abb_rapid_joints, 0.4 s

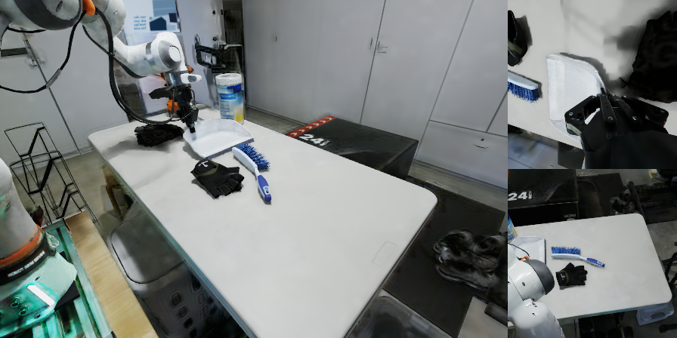R joints 19 28 10 -98 -19 116 31, 577 249 48, -3 -25 -97, -11 96 -25, 6. Camera 143 -598 437, 56 63 -54, 73 -68 -4
MoveAbsJ [19.3,27.6,9.7,-97.8,-18.8,116.3,31.2], vmax, fine, tool0;
g_MoveTo 6.3;

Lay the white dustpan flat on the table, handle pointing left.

MoveAbsJ [19.3,26.5,9.7,-100.2,-19.6,118.6,30.8], vmax, fine, tool0;
g_MoveTo 0.1;
